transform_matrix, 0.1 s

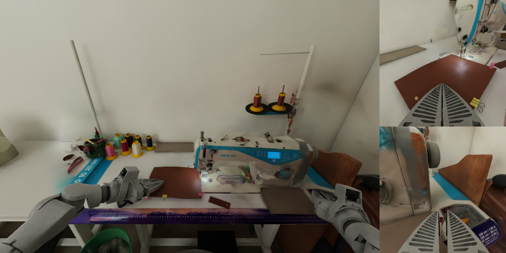R 309 -500 54, 82 -36 -44, -40 -92 1, 16. L 401 160 20, 60 -66 -44, -75 -67 -1, 0. Base. Camera -124 24 583, 89 0 -45, 0 -100 0
right matrix: 0.404 -0.402 0.822 0.309 -0.172 -0.916 -0.363 -0.500 0.898 0.005 -0.439 0.054; gripper: 0.016
left matrix: 0.288 -0.745 0.601 0.401 -0.337 -0.667 -0.665 0.160 0.896 -0.011 -0.443 0.020; gripper: 0.000
base: 0.000 0.000 0.000

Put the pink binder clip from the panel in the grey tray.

right matrix: 0.408 -0.378 0.831 0.309 -0.165 -0.926 -0.340 -0.513 0.898 0.002 -0.440 0.056; gripper: 0.011
left matrix: 0.298 -0.746 0.596 0.399 -0.342 -0.666 -0.663 0.160 0.891 -0.006 -0.453 0.015
